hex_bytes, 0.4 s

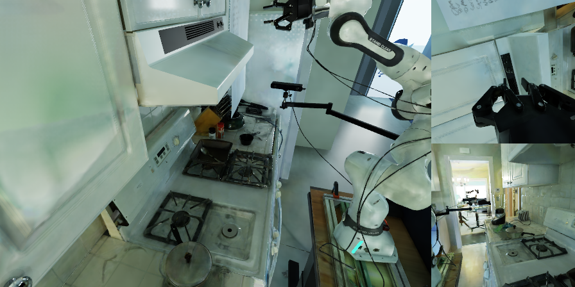R 196 39 982, -94 17 28, 9 96 -28, 47. Camera 803, 0 54 84, 100 0 0

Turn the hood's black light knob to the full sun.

7FB7FD8068008008007A2
